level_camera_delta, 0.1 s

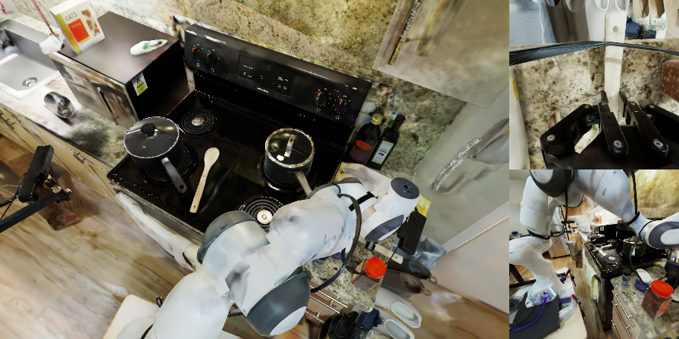R 385 953 351, 7 100 -4, -54 0 -84, 21. Camera 990, 0 82 57, 100 1 0

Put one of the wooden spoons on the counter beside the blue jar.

R500512500500500500480
